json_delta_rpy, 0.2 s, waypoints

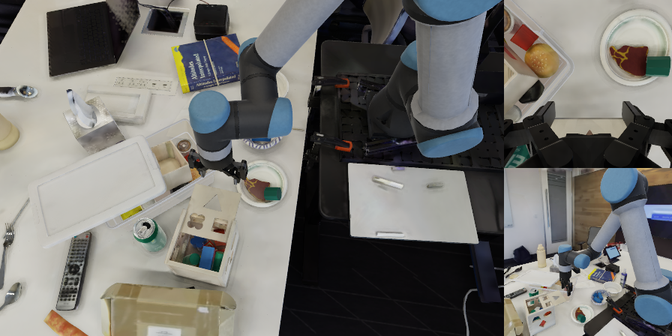R 459 203 154, 1 0 -100, -99 16 -1, 79. Camera 353 583 964, 3 -45 -89, -100 -7 0

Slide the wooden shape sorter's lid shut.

{"arm": {"position": {"x": 0.0, "y": 3.8, "z": -20.4}, "rotation": {"roll": -0.1, "pitch": 0.3, "yaw": 0.0}}}
